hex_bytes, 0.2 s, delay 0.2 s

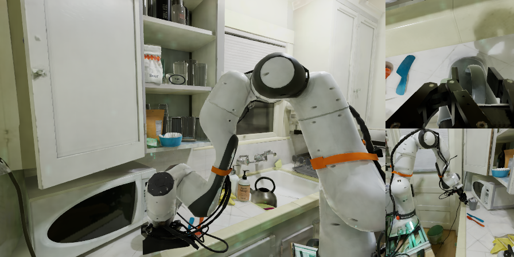R -117 478 661, -10 84 54, -98 3 -22, 42. Camera 541, 0 10 100, 100 0 0

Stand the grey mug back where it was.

7FF8048018097FF7F7902
